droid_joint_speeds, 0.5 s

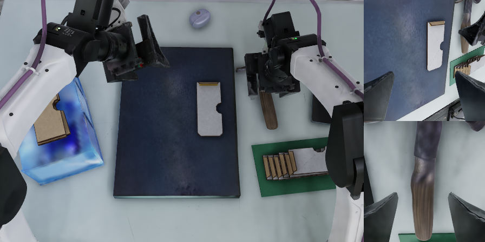R joints 13 124 95 -44 2 7, 438 -205 33, 29 3 -96, 10 -100 0, 70. L joints -18 109 95 -39 20 -34, 420 84 175, 42 -51 -75, 2 -82 57, 84. Camera -4 2 880, 39 1 -92, 2 -100 0

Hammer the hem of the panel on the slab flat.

[0.00, 0.03, -0.06, 0.09, 0.00, 0.00, 0.18, 0.00, 0.00, 0.00, 0.00, 0.00, 0.00, 0.02]
